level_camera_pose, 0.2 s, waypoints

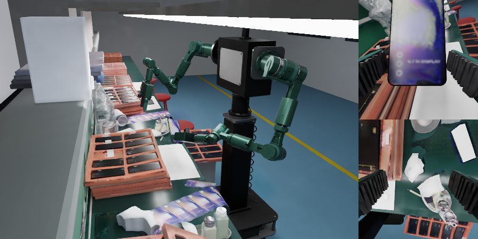R -243 595 1884, -20 97 -10, -32 3 95, 80. L -6 652 1489, -56 31 77, 82 34 46, 76. Camera 841, 0 34 94, 100 0 0
R439649721480597490468503595080 L499663622444531577582534546076

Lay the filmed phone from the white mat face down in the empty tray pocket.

L496657623440521577578536551060
